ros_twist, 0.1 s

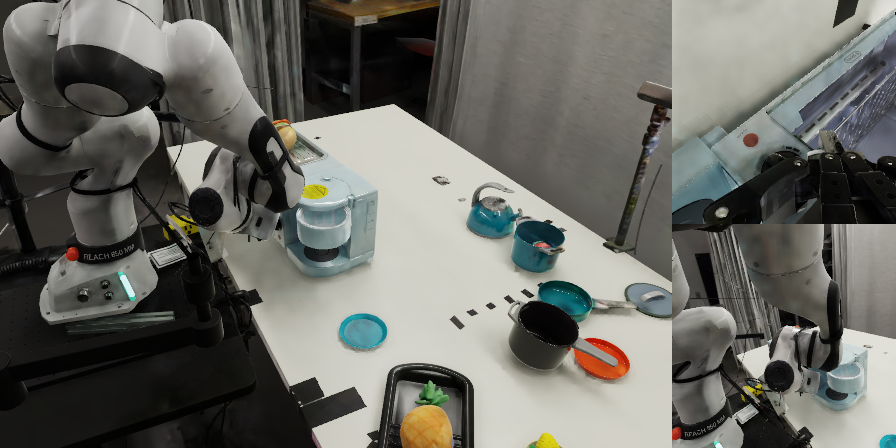R 333 97 107, 49 66 -58, -10 70 71, 0. Camera 54 -949 805, 34 76 -56, 91 -41 0

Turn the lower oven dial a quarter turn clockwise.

twist: {linear: {x: 0.013, y: -0.013, z: -0.003}, angular: {x: 0.00, y: 0.00, z: 0.00}}
gripper: {position: 0.000}
